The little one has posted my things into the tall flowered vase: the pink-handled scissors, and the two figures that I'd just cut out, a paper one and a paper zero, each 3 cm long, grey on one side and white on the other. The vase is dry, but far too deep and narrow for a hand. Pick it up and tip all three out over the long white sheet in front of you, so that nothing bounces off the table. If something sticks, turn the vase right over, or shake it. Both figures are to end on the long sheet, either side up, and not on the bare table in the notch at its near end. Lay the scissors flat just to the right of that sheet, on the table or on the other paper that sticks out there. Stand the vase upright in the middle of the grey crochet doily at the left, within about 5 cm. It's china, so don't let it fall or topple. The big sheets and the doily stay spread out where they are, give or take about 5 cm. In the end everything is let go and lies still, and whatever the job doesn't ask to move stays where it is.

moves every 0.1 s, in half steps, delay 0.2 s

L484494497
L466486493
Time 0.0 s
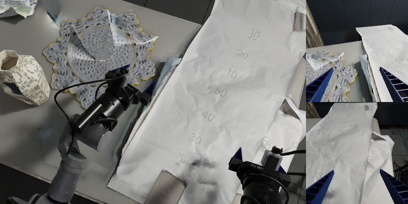C569 R583726297524557578595503468104e544721198 L494724366554525580583501444103e425722252

L433476483e419486492
L413466475e397478483
L400462463504496501500
L390458458504492499500
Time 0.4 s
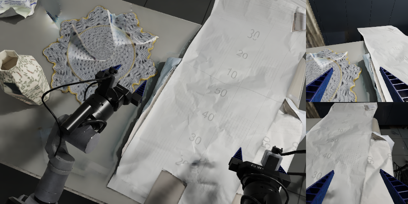C569 R583726297524557578595503468104e544721198 L479719362554524581583500444103e413719248

L386458453504492499500e412460431
L387456450506490498500e418450423
L389462448504488499500
L389464448506486498500
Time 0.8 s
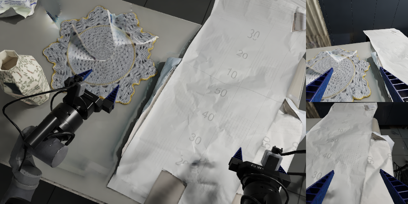C569 R583726297524557578595503468104e544721198 L459711353550521584586500449103e399712236

L385466449507484495500
L383470450505482496500
L379474457508478499500
L377478464510476499500
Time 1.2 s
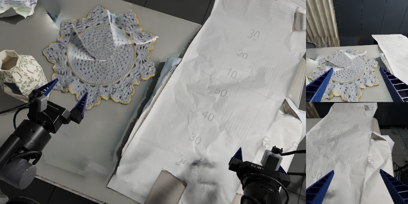C569 R583726297524557578595503468104e544721198 L433702342539514591592499461103e388695215

L371488477509474497500
L369496488510472499500
L382504507509472501500e510498486
L395508522509474501500
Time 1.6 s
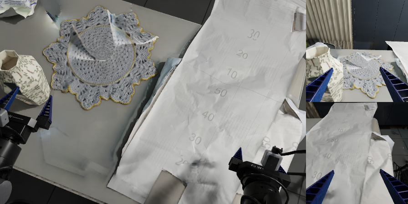C569 R583726297524557578595503468104e544721198 L409698338523505597597499477103e386685205

L429504522508480499500
L453506518506488500500
L479502512504494499500
L495504504
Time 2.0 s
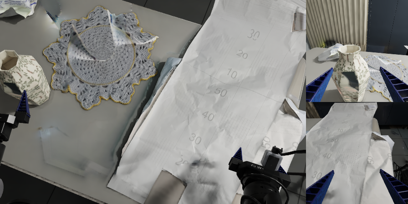C569 R583726297524557578595503468104e544721198 L393699342509500600600500491103e388688205

hold
hold
hold
hold
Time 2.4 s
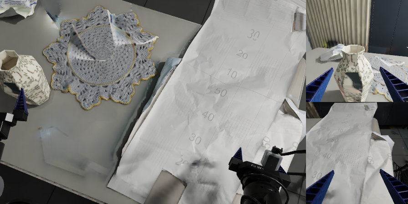C569 R583726297524557578595503468104e544721198 L393700342508500600600500492103e388691207

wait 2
L497504516
L495508534500502500500
L493512560e484530558
L493514577
L497508584
L502504584
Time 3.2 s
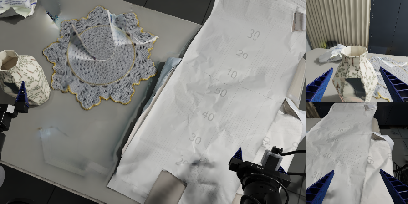C569 R583726297524557578595503468104e544721198 L392702353509500600600500491103e387696216

L504500573
L503498558
L501500540
L501500527
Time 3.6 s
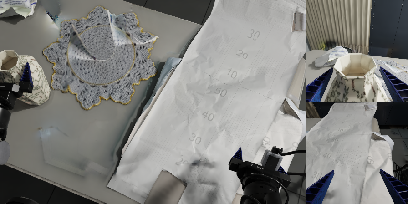C569 R583726297524557578595503468104e544721198 L393703369509500600600500491103e388704231

L500502513498502501460
L501502504500502500460
L497504499500500500460
L499506498498500501460
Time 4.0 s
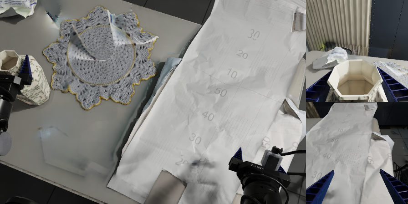C569 R583726297524557578595503468104e544721198 L393702372510499600600500490071e388705235

L499506498498500501460
L499506498498500501460
L499506498
L499506498
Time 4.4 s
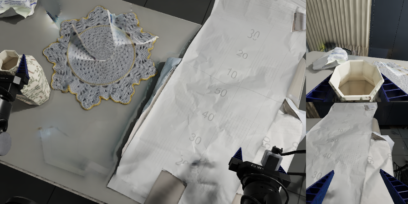C569 R583726297524557578595503468104e544721198 L393702372510500600600501490071e389705235

L500506500
L500504500
L500504500
L500504500
L500504500
L500504500
L500504500
L500504500
L500504500
L500504500
L500504500
L508492497
L514480493
L538462487501506496490
L557442482504512492490
L583426471506522492490
L601428461506528492490
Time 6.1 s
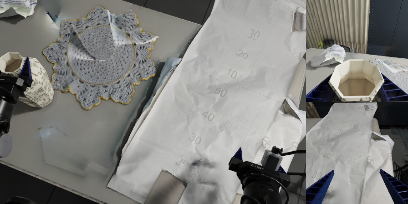C569 R583726297524557578595503468104e544721198 L399700369513504599599497487071e389705233

L616438455505534490490
L621448454504536488490
L621456452502536489490
L621460452500538487490
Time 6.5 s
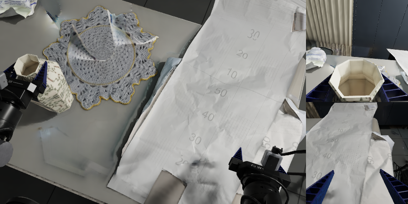C569 R583726297524557578595503468104e544721198 L422692360536503593593490465071e383698231

L623464451499538485490
L622468449497538486490
L622474449495538485490
L620476450493536486490e501508544
